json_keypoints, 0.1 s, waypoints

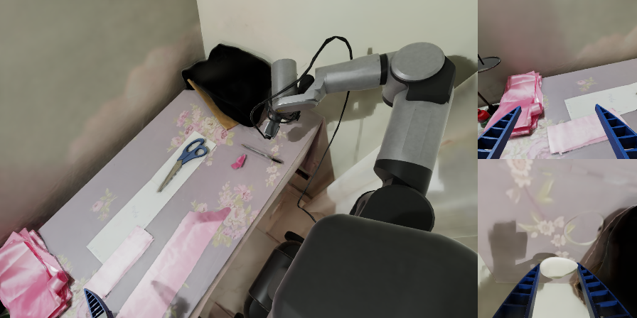R 333 -492 46, 5 -34 -94, 99 12 1, 50. L 436 316 174, 93 -26 -25, -27 -96 -3, 102. Camera 192 5 757, 22 -33 -92, -82 -57 1
{"right": {"points": [327.5, -451.4, 158.6, 298.1, -495.9, 45.6, 367.8, -487.7, 46.0]}, "left": {"points": [324.0, 346.6, 204.2, 419.3, 256.8, 172.6, 452.7, 374.3, 175.9]}}

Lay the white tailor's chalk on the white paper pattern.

{"right": {"points": [328.8, -430.1, 162.5, 319.9, -472.7, 49.8, 348.1, -469.1, 49.8]}}
